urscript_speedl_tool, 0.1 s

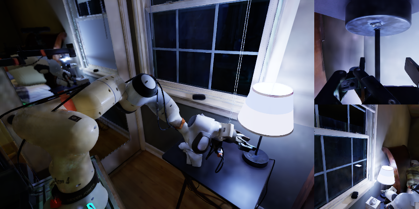R 447 588 615, 90 44 -7, 8 1 100, 66. Camera 686, -3 46 89, 100 7 0

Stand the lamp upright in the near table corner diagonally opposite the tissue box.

speedl(in_tool([0.000, 0.000, 0.000, 0.00, 0.00, 0.00]), a=5)
rq_move(65)
